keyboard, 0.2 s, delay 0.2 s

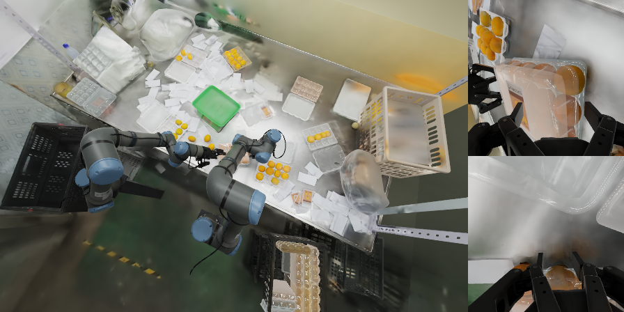R 115 1202 389, -35 94 -2, 8 1 -100, 43. L -85 1163 355, 70 71 5, -71 71 -7, 86. Camera 1223, 0 96 29, 100 0 0

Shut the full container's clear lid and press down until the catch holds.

R> x1 L> f3 w3 j3
